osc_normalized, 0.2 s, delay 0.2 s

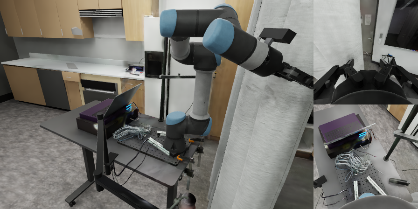R -545 43 602, -48 -77 -42, -85 53 0, 85. Camera -703 661 746, 73 -54 -41, -59 -80 0

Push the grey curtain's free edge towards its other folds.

[0.040, -0.061, 0.001, 0.000, 0.000, 0.000, -1.00]
